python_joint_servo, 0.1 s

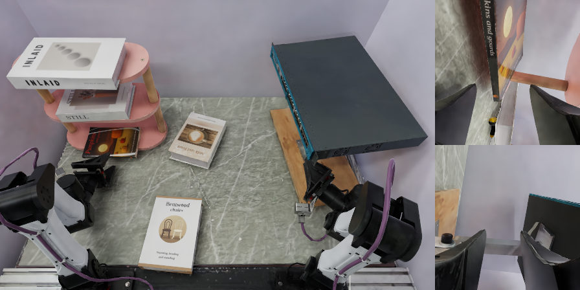R joints -32 97 12 77 -75 -111, 321 -321 139, 73 69 -3, -14 19 97, 39. L joints 20 111 17 77 18 -85, 382 352 57, 97 2 -25, 25 1 97, 63. Camera -89 -44 844, 57 1 -82, 0 -100 -1
right.servo_j([-0.550, 1.691, 0.201, 1.348, -1.312, -1.939])
right.gripper.move(0.039)
left.servo_j([0.352, 1.933, 0.305, 1.348, 0.312, -1.481])
left.gripper.move(0.063)

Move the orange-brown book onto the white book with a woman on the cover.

right.gripper.move(0.040)
left.servo_j([0.346, 1.959, 0.326, 1.353, 0.304, -1.484])
